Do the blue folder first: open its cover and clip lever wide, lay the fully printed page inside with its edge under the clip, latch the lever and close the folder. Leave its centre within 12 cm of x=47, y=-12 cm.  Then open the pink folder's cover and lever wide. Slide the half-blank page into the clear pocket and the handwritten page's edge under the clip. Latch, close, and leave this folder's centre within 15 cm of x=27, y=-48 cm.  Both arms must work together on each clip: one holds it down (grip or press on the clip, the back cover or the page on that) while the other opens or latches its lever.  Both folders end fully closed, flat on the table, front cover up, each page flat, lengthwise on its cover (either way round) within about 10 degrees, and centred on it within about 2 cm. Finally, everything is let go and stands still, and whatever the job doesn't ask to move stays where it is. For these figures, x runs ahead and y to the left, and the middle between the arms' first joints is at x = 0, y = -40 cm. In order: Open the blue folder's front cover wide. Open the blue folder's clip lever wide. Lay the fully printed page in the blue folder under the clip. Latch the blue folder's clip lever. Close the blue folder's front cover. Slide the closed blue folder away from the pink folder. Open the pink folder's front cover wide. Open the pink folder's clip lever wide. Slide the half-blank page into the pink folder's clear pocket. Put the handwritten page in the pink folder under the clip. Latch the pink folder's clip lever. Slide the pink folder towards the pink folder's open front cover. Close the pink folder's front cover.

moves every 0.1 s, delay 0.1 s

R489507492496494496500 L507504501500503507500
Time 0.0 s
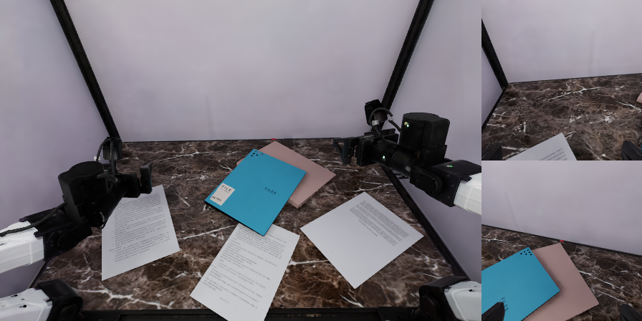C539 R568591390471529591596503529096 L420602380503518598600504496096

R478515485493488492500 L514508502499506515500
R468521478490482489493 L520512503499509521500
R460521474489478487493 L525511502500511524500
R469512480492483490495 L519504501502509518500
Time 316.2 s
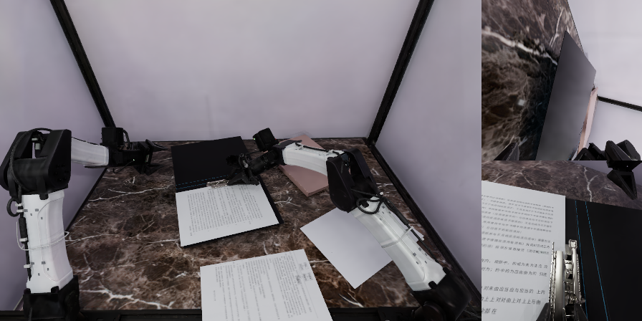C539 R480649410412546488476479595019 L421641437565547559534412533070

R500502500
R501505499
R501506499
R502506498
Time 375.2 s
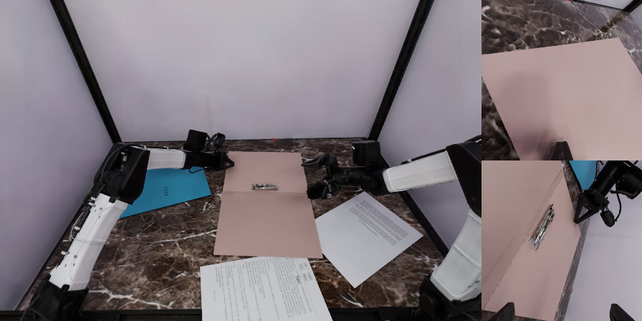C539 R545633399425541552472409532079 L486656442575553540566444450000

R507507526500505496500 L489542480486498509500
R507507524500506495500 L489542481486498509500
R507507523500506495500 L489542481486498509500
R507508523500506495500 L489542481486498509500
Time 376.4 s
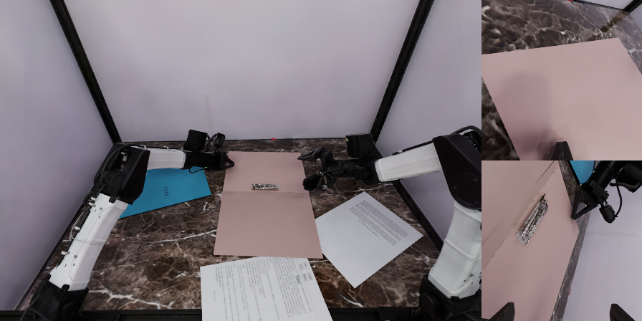C539 R544633407425542551472410533079 L486656442575553540566444450000

R508506510501505496500 L489542481486498509500
R506504506501504497500 L489542481486498509500
R504503503501503498500 L489542480486498509500
R502501502 L489542481486498509500
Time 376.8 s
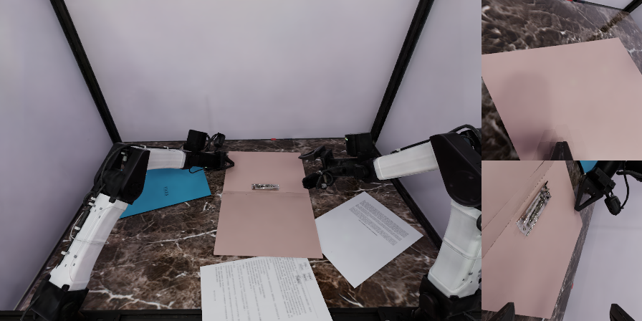C539 R545635410428544554471411534079 L486656442575553540566444450000

L489542481486498509500
L489542481486498509500
R499500499 L489542481486498509500
R498500498 L489542480486498509500
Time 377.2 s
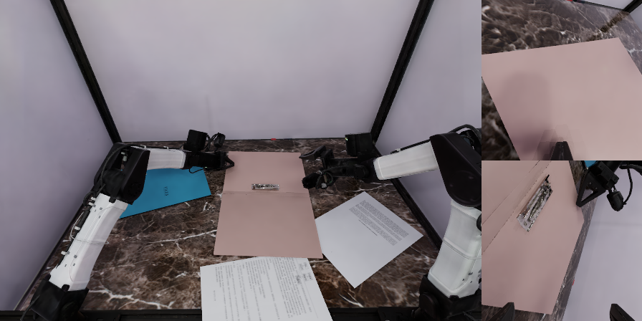C539 R546635410430545556470411534079 L486656442575553540566444451000

R498500498 L489542480486498509500
R498500498 L489542481486498509500
R499500498 L489542480486498509500
R499500498 L489542481486498509500
R499501498 L489542481486498509500
R499501498 L489542480486498509500
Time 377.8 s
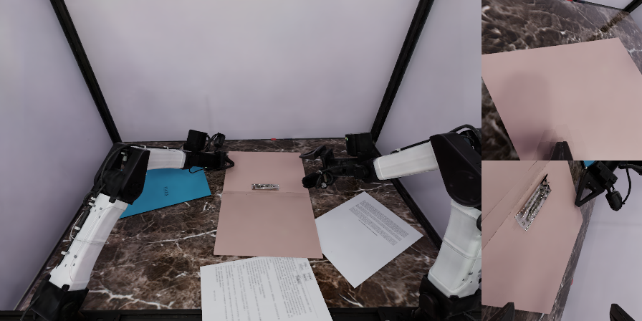C539 R546635410430544556470411533079 L486656442575553540566444451000

R499501498 L489542480486498509500
R500501498 L489542480486498509500
R499501498 L489542481486498509500
L489543481486498509500
L489542481486498509500
L489542481486498509500
L489542481486498509500
R485504500 L489542480486498508500
R471507501500501500500 L489542481486498509500
R471508501 L489542480486498509500
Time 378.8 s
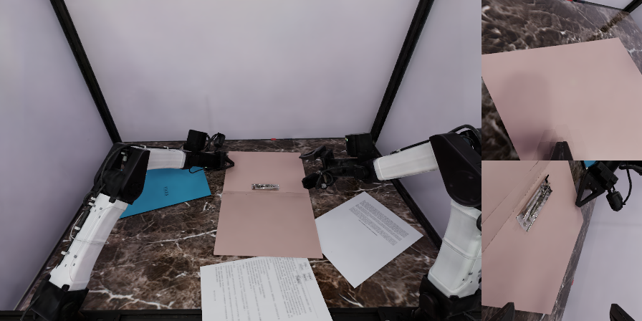C539 R545635410430544556470411533079 L486656442575553540566444450000

R465510503499503500500 L489542481486498509500
R470507508500506500500 L489542481486498509500
R475504511501507500500 L489542480486498509500
R474501512502506501500 L489542480486498509500
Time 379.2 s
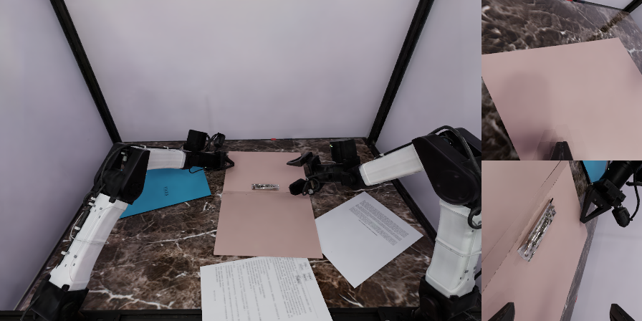C539 R535640408429546553469412535079 L486656442575553540566444450000

R478496515503506501500 L489542481486498509500
R481494517504506501500 L489542480486498509500
R484493515503505501500 L489542480486498509500
R486494513503504501500 L489542481486498509500
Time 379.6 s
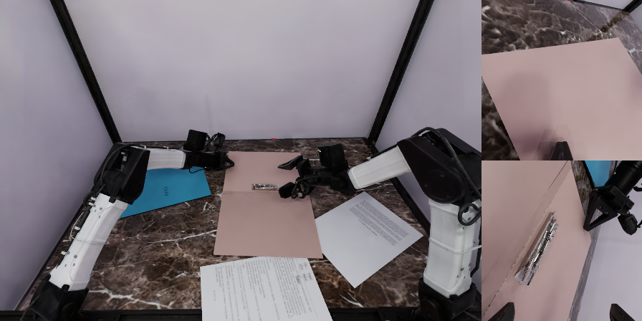C539 R528643408430547554469412536079 L486656442575553540566444450000

R488494513503504501500 L489542481486498509500
R488495512503504501500 L489542481486498509500
R487495512503504501500 L489542480486498509500
R487494511503503502500 L489542481486498509500
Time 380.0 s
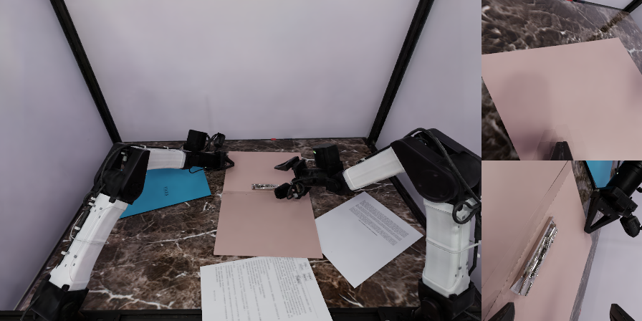C539 R526645409430547554469412536079 L486656442575553540566444450000

R487494512503503502500 L489542481486498509500
R490492512503503502500 L489542480486498509500
R492491512503503501500 L489542481486498509500
R494489511503503501500 L489542480486498509500
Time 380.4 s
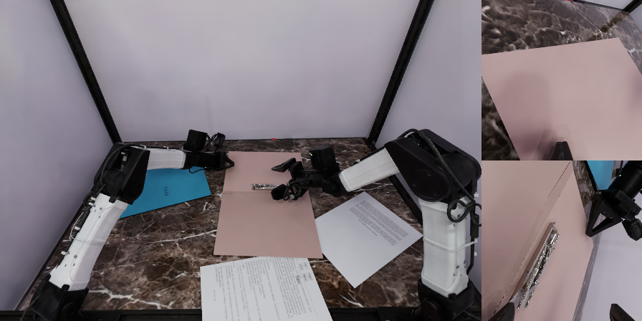C539 R523646409430547554469412536079 L486656442575553540566444450000

R495489511503503501500 L489542481486498509500
R495490509503503501500 L489542480486498509500
R495491509503503501500 L489542481486498509500
R495492508502503501500 L489542481486498509500
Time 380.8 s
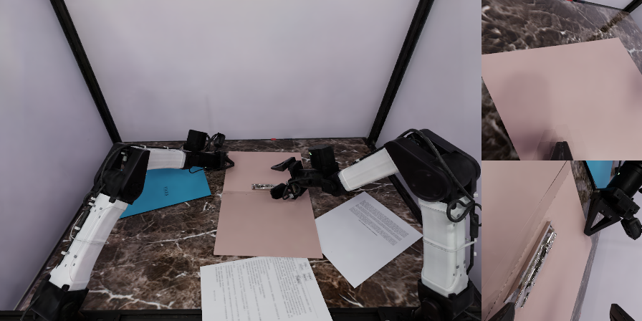C539 R523645410431546555470412536079 L486656442575553540566444450000

R497494506 L489542480486498509500
R499498503 L489542480486498509500
L489542480486498509500
R501502500 L489542480486498509500
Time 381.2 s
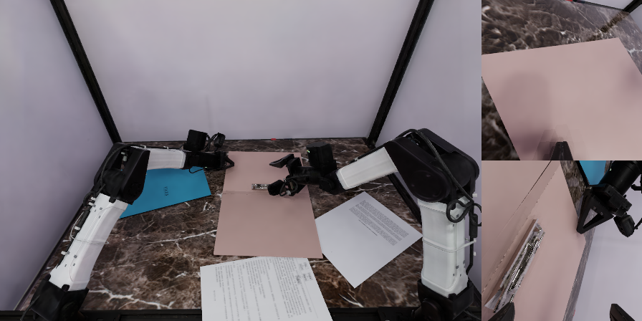C539 R522643412432545558471411535079 L486656442575553541566444450000

R501502499 L489542480486499509500
L489542481486498509500
L489542481486498509500
L489542480486498509500
R500504498 L489542481486498509500
R501508497 L489542480486498509500
R502513495498499499500 L489542480486499508500
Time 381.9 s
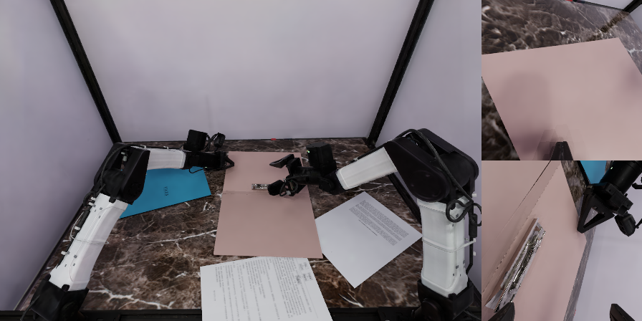C539 R522643412432545558471411535079 L486656442575553541566444451000

R503517493496499498500 L489542481486498509500
R505521490495500497500 L489542480486498509500
R506522489494500497500 L489542480486498509500
R507525487493500496500 L489542480486498509500
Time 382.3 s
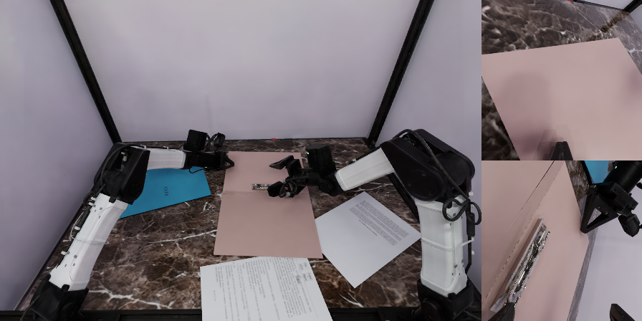C539 R522645412432545558471411535079 L486656442575553541566444451000

R508529486491500495500 L489542480486499509500
R509534484490500494500 L489542480486498509500
R510538482488500493500 L489542480486498509500
R511541481487500493500 L489542480486498509500
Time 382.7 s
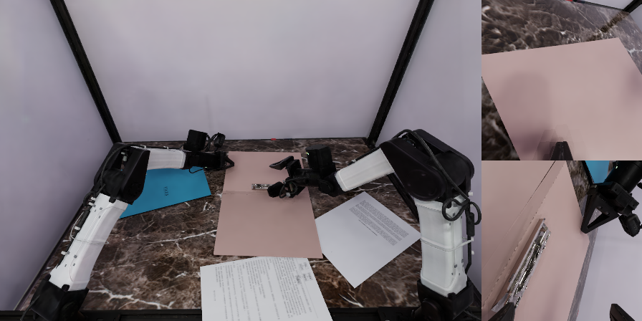C539 R522645412432545558471411535079 L486656442575553541566444451000

R512544480486500492500 L489542480486499509500
R512545479486500492500 L489542480486498509500
R513548477485500492500 L489542480486498508500
R513551476484500491500 L489542480486498509500
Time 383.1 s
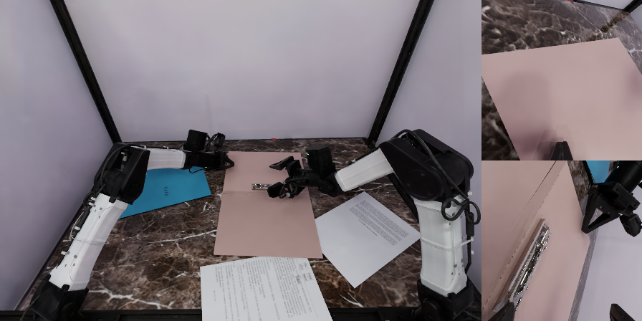C539 R522646412432545558471411535079 L486656442575553541566444451000

R514553475483501490500 L489542480486498509500
R515555474483501490500 L489542480486498509500
R515554474483501490500 L489542480486498509500
R514554474482500490500 L489542480486498509500
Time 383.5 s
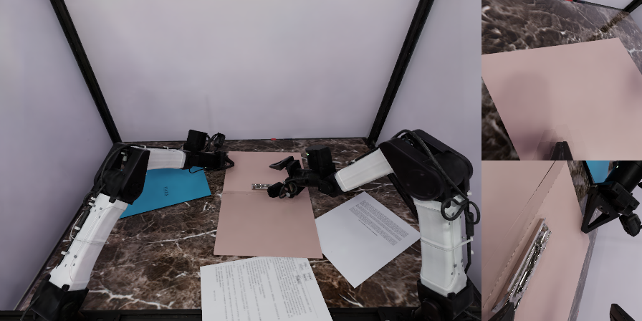C539 R522646412432545558471411535079 L486656442575552541566444450000

R514554474482500490500 L489542480486498509500
R514554474482500490500 L489542480486499509500
R514554474482500490500 L489542480486498509500
R515554474482500490500 L489542480486498509500
R515554474482501490500 L489542480486498509500
R515554474482501490500 L489542480486498509500
R513543479486500492500 L489542480486499509500
R511532483489500494500 L489542480486498509500
R509521487492500496500 L489542480486498509500
R507510491495499497500 L489542480486498509500
R508501494497499499500 L489542480486498509500
R510491496500499500500 L489542480486498509500
R520482495 L489542480486499509500
R529473493 L489542480486499509500
R533461492 L489542480486498509500
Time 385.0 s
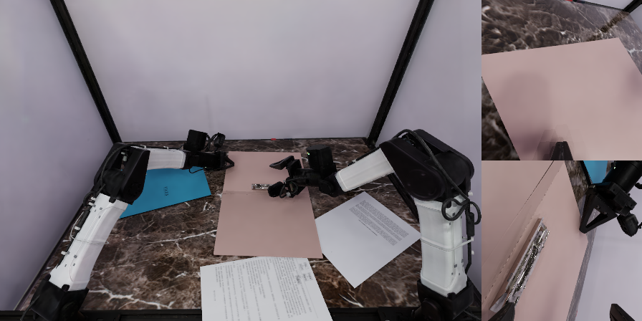C539 R523644412431544558472410534079 L486656442575552541566444450000

R530453492 L489542480486498509500
R517464490499497499500 L489542480486498509500
R508479489498496499500 L489542480486498509500
R503492491498496499500 L489542480486498509500
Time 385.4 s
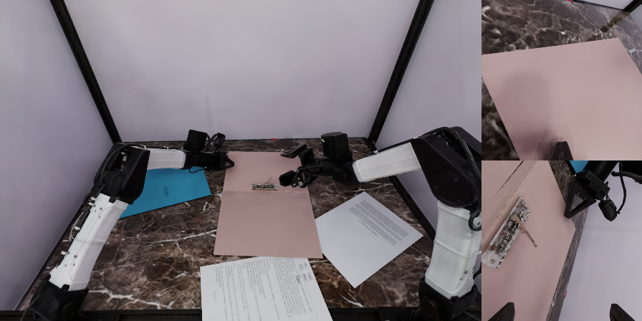C539 R531633412432543560473410534079 L486656442575552541566444450000

R503496494499497498500 L489542480486498509500
R503493496 L489542480486499509500
R503491497 L489542480486498509500
R503490498 L489542480486498509500
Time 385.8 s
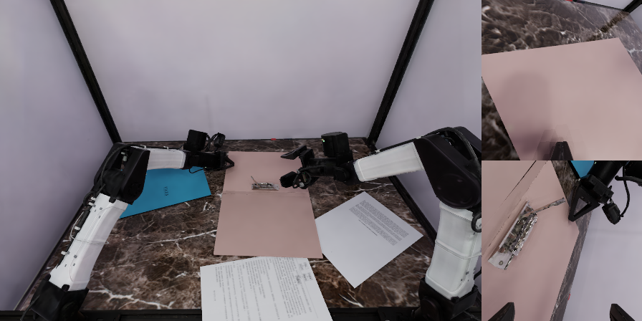C539 R531634410432546557471411536079 L486656442575552541566444450000

R502489500 L489542480486499508500
R501489501 L489542481486498508500
R500493501 L489542480486498509500
R500498501 L489542480486499509500
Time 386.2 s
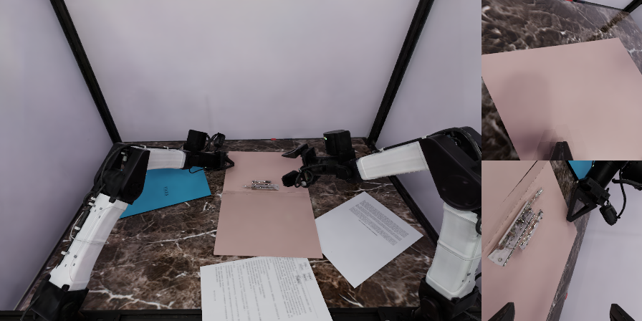C539 R531632410431545557470411535079 L486656442575552541566444450000

L489542480486499509500
L489542480486498509500
L489542480486498509500
R503500494492504502500 L489542480486498509500
R505499487485508504500 L489542480486499509500
R508497480479511505494 L489542480486499509500
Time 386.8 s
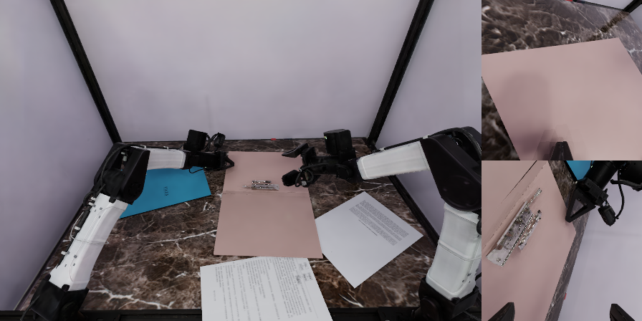C539 R531631409431546556471411536079 L486656442575552541566444450000

R509496476476513506494 L489542480486498509500
R510501473473515505493 L489542480486498508500
R511509471470516504500 L489542480486498509500
R512515468469517503494 L489542480486498509500
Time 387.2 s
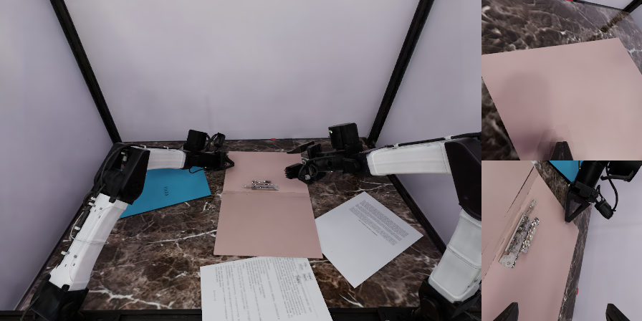C539 R534626405433550555481417553072 L486656442575552541566444450000

R512517466469517503500 L489542481486498509500
R511516463469518502494 L489542480486499509500
R511517461469519501500 L489542480486499509500
R512520458469519500494 L489542480486498509500
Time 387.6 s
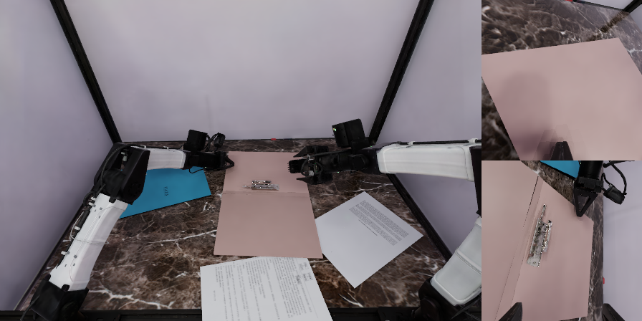C539 R537624398438559551494431572065 L486656442575552541566444450000

R513522457469519500500 L489542480486498509500
R515524457470520499494 L489542480486498509500
R516526456470521498500 L489542480486499509500
R516527455470522497494 L489542480486499509500
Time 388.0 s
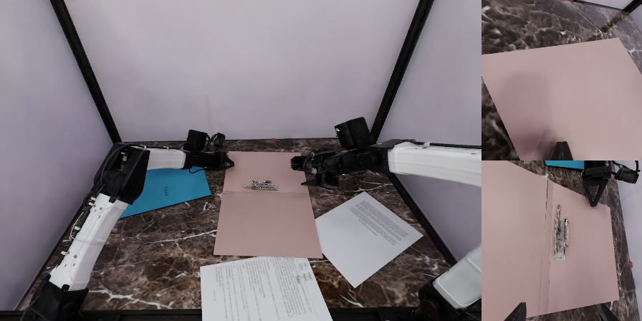C539 R540624388443568547509449585058 L486656442575552541566444450000

R517527454470522496500 L489542480486498509500
R518528454471523496494 L489542481486498509500
R519528454472524495500 L489542480486498509500
R519529453473524494494 L489542480486498509500
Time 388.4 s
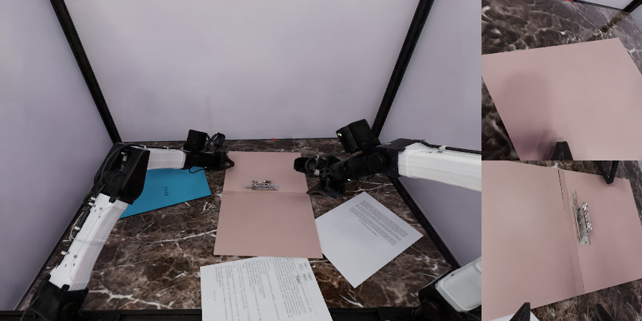C539 R543625378450577540525468591052 L486656442575552541566444450000

R519528453474525493500 L489542480486498509500
R520529454475526492494 L489542481486498509500
R521530454476526491500 L489542480486499509500
R522531455477527490495 L489542480486499509500
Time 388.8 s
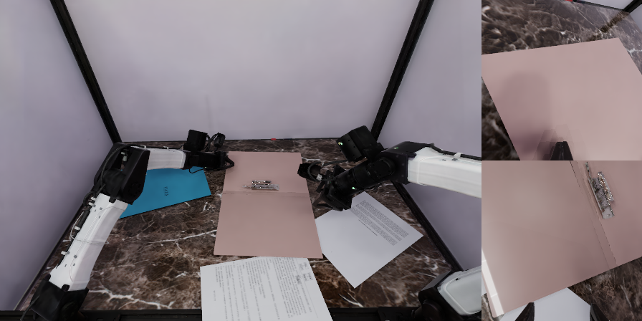C539 R546627367458584534543486589045 L486656442575552541566444450000

R523531456478527489500 L489542480486498509500
R523531457479528488500 L489542480486498509500
R523530458481528488500 L489542480486498509500
R520527468485522489500 L489542480486499509500
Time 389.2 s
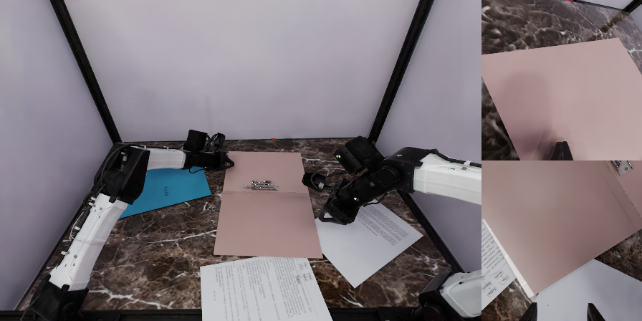C539 R549631356469591527561498579041 L486656442575552541566444450000

R520526471487521489500 L489543480486498509500
R520525475489520489500 L489542480486498509500
R519525474490519488500 L489542480486498509500
R517522478492514489500 L489542481486498509500
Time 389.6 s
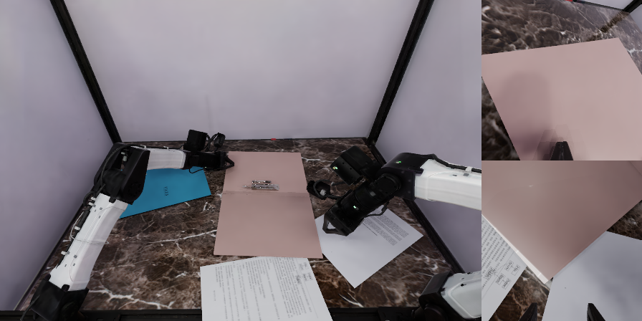C539 R552635349477595521574503567041 L486656442575552541566444450000

R516520481493513490500 L489542480486498509500
R516520483494512490500 L489542480486498509500
R516520482494511490500 L489543480486498509500
R516519482494510490500 L489542480486499509500
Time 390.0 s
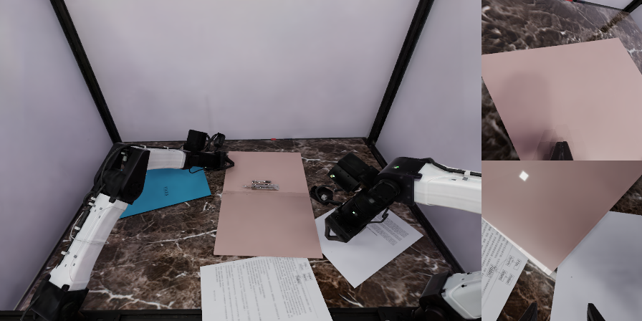C539 R553637346482596519581504559041 L486656442575552541566444450000

R516519483494510490500 L489542480486499509500
R516519484495510490500 L489542480486498509500
R515518485495508490500 L489542480486498509500
R515517487496506491500 L489542480486499509500
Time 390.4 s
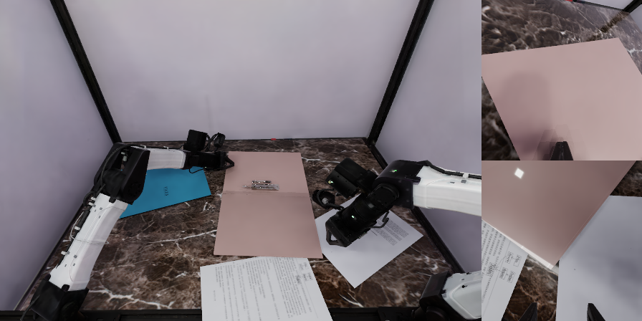C539 R554638343485597517585504552041 L486656442575552541566444450000

R514515490497504491500 L489542480486498509500
R513515491497503491500 L489542480486499509500
R513514491497502492500 L489542480486498509500
R513514491497501492500 L489542480486498509500
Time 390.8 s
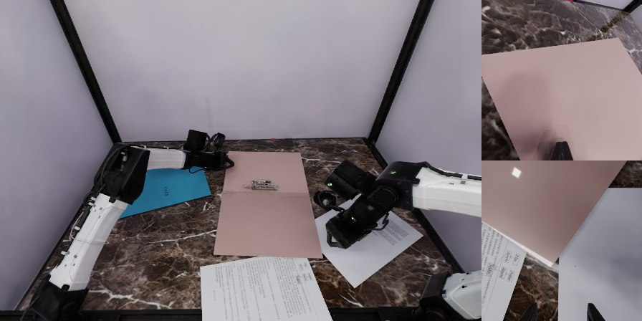C539 R554639342487598517587503549041 L486656442575552541566444450000

R512513492497501493500 L489542481486498509500
R508508495498501494500 L489542480486498509500
R504505498499500497500 L489542480486499509500
R501503500 L489543480486499509500
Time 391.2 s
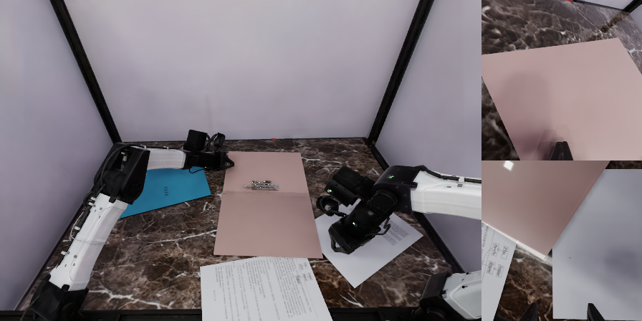C539 R557642340493599515588499548041 L486656442575552541566444450000

L489542480486498509500
L489542481486498509500
L489542480486499509500
L489542480486499509500
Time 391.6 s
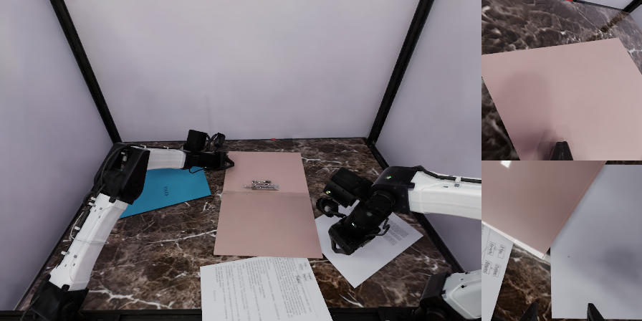C539 R558642340494599514588499548041 L486656442575552541566444450000

L489542480486498509500
R498514499 L489542480486498509500
R497525497 L489542480486498509500
R497527497 L489542480486499509500
R493524499 L489543480486499509500
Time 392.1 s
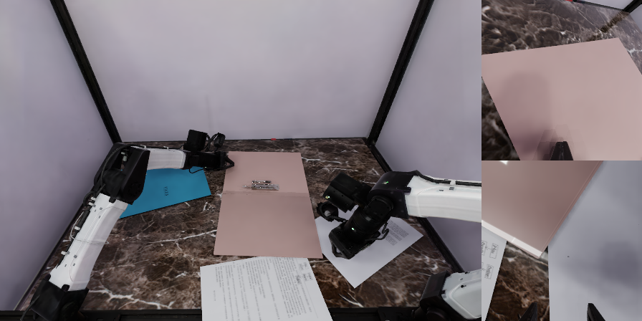C539 R559647338496599512587498549041 L486656442575552541566444450000

R489517503503500503500 L489542480486498509500
R489516504503500504500 L489542480486498509500
R491513503503501503500 L489542480486499509500
R492510504503501503500 L489542480486499509500
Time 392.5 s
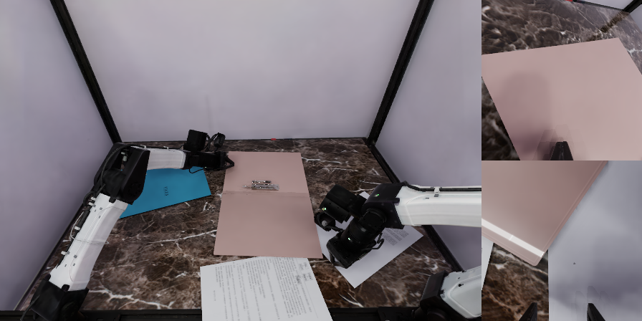C539 R558654337496599512587498549041 L486656442575552541566444450000

R492508504503501503500 L489542480486498509500
R493508504503501502500 L489542480486498509500
R494508503 L489542480486498509500
R495507503 L489542480486499509500
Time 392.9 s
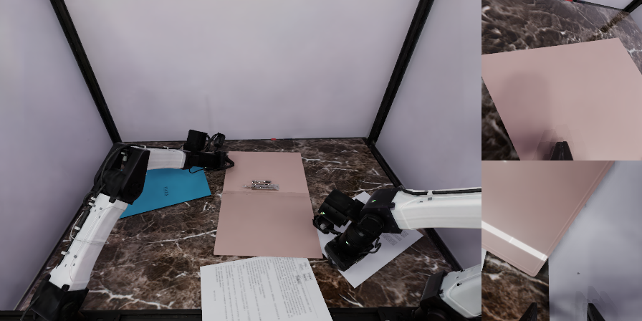C539 R558657337495599513587498549041 L486656442575552541566444450000

R495507503 L489542480486499509500
R495506503 L489542480486498509500
R496504503 L489542480486498509500
R496504503 L489542480486498509500
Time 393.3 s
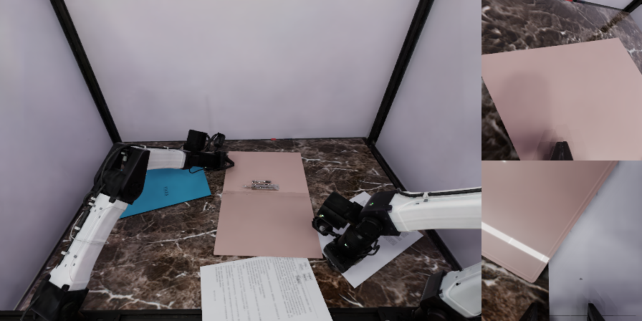C539 R557659337495599513587498549041 L486656442575552541566444450000

R496504503 L489542480486499509500
R496504503 L489542480486499509500
R496504503 L489542480486498509500
R496504503 L489542481486498509500
R496504503 L489542480486499509500
R496504503 L489542480486499509500
R496504503501500502485 L489542480486498509500
R496504503501501502485 L489542481486498509500
R496504502501500502490 L489542480486498509500
R496504501 L489542480486498509500
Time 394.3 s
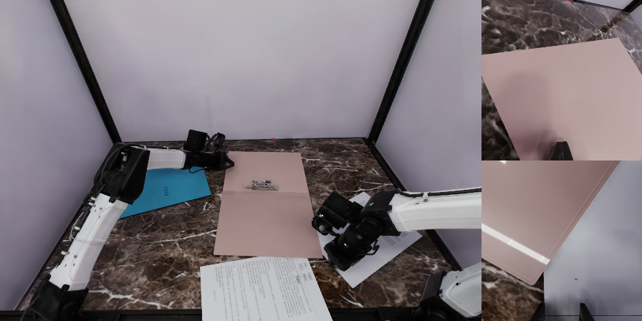C539 R557659338495599514587498549027 L486656442575552541566444450000

R497504501 L489542480486499509500
R497504501 L489542481486498509500
R497504501 L489542480486498509500
R497504501501500501486 L489542480486499509500
R497504501501500501486 L489542480486498509500
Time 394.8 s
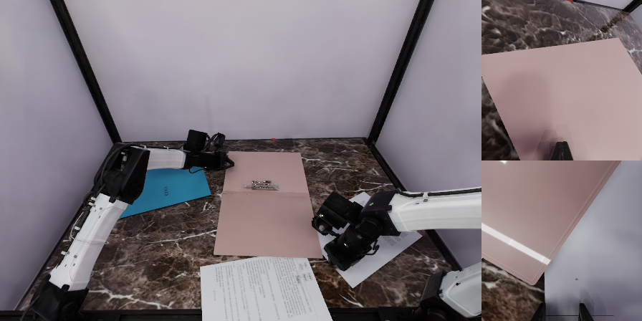C539 R557659338495599514587498549025 L486656442575552541566444450000

R498504502501501501490 L489542481486498509500
R501504503 L489542480486499509500
R501504502 L489542480486498509500
R501504503 L489542480486499509500
R501504503501502500486 L489542480486498509500
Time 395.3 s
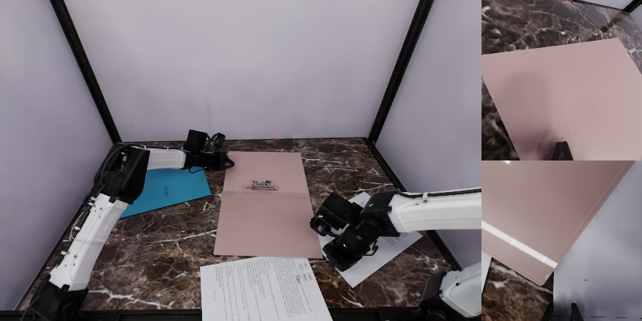C539 R556659337493599513586499550014 L486656442575552541566444450000

R501504503501501500486 L489542480486499509500
R503504503501502499492 L489542480486499509500
R503504503501502499492 L489542480486499509500
R503504503501502499492 L489542480486498509500
R503504503 L489542481486498509500
R503504503 L489542481486498509500
R503504503 L489542480486498509500
R503504503 L489542480486499509500
R503504503 L489542480486499509500
R503504503 L489542480486498509500
R503504503 L489542480486498509500
R503504503 L489542480486498509500
R503504503 L489542480486499509500
R503504503 L489542480486499509500
R503504503 L489542480486498509500
R503504503 L489542480486498509500
R503504503 L489542480486499509500
R503504503 L489542481486498509500
R502500502 L489542481486498509500
R502497501 L489542480486498509500
R503495501 L489542480486499509500
R504493501501503499492 L489542480486498509500
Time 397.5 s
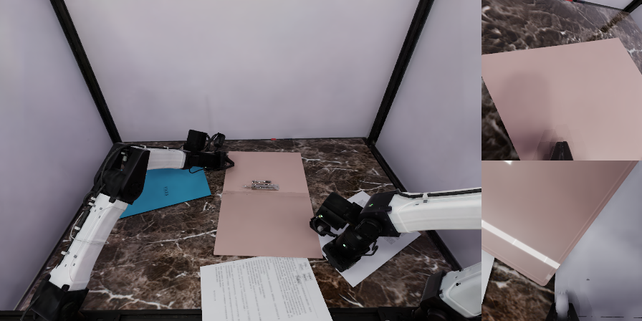C539 R555659337492599513587500550008 L486656442575552541566444450000

R507493502501505499492 L489542481486498509500
R511493502501506498492 L489542481486498509500
R514493503501507499492 L489542480486498509500
R516494502501508499492 L489542480486499509500
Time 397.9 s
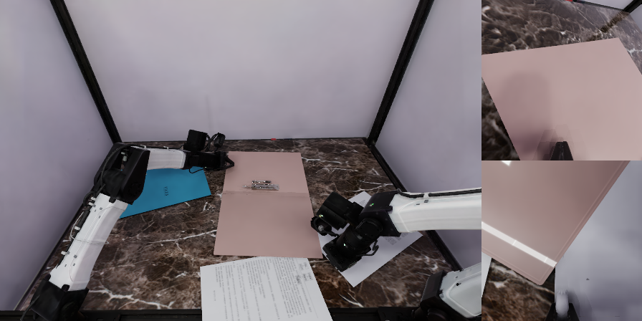C539 R556658337493599513588500548008 L486656442575552541566444450000

R516494502501508499492 L489542480486498509500
R514494501501508500492 L489542480486499509500
R513494502501508501492 L489542480486498509500
R513495501501508501492 L489542481486498509500
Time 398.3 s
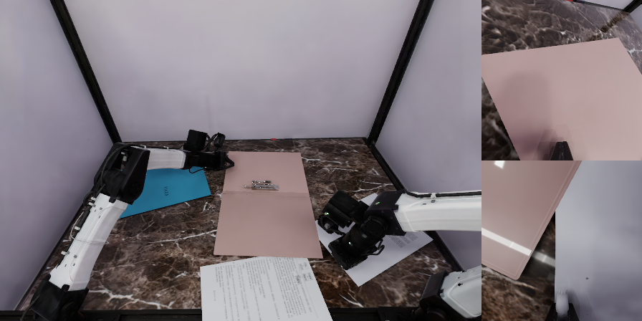C539 R561658338495599514591498542008 L486656442575552541566444450000

R512495501501507501492 L489542480486499509500
R511495501501507501492 L489542480486499509500
R509495501501506501492 L489542480486498509500
R509495501501506501492 L489542480486498509500
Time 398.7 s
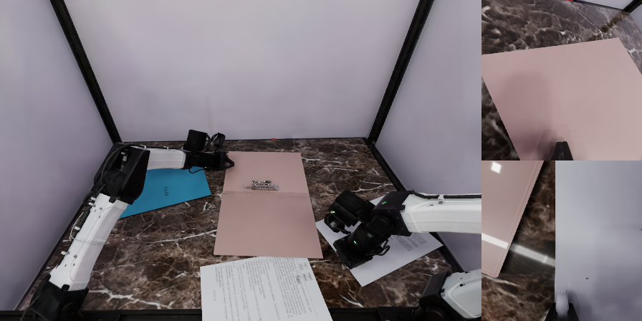C539 R564658338496599515593498536008 L486656442575552541566444450000

R509495501500506501492 L489542480486499509500
R508495501500505500492 L489542480486499509500
R506495501500504500492 L489542480486498509500
R503495500 L489542480486498509500
